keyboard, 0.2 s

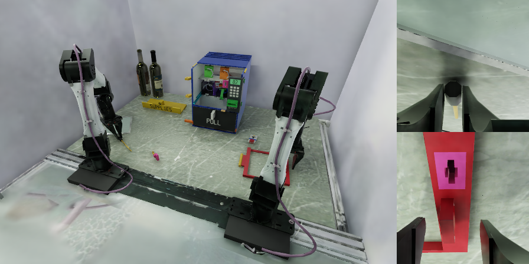R 348 594 624, 2 100 0, 96 -2 -29, 41. L -390 612 838, 15 98 -17, 75 0 66, 13. Camera 627, 0 58 82, 100 0 0

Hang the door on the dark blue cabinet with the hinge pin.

R> x1 L> x13
